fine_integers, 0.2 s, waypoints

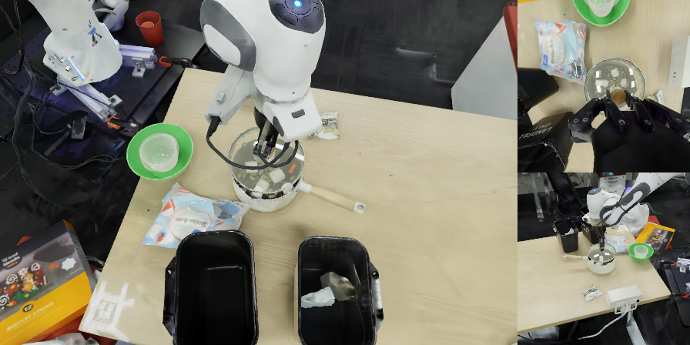R 583 -111 156, -10 -1 -100, -11 99 0, 38. Camera 728 -449 765, -20 41 -89, 90 43 0
58255,-11133,15624,1608,-30416,102,3750

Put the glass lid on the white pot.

58418,-11241,13638,1622,-30498,167,0
